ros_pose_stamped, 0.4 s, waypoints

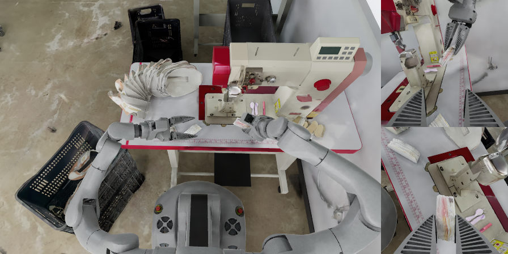R 560 -206 132, 52 18 -84, 80 -44 40, 36. L 550 36 125, 26 -91 -33, -94 -16 -31, 75. Camera 1 11 1124, 48 3 -88, 3 -100 -2
right_pose: {position: {x: 0.5604, y: -0.2061, z: 0.1316}, orientation: {x: 0.802, y: 0.523, z: 0.279, w: 0.067}}
right_gripper: {position: 0.0357}
left_pose: {position: {x: 0.5497, y: 0.0355, z: 0.1248}, orientation: {x: 0.560, y: -0.591, z: 0.515, w: 0.268}}
left_gripper: {position: 0.0746}

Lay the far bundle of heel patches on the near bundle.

right_pose: {position: {x: 0.5422, y: -0.1124, z: 0.1487}, orientation: {x: 0.670, y: 0.683, z: 0.290, w: 0.036}}
right_gripper: {position: 0.0000}
left_pose: {position: {x: 0.5432, y: -0.0082, z: 0.1458}, orientation: {x: 0.463, y: -0.644, z: 0.539, w: 0.283}}
left_gripper: {position: 0.0752}
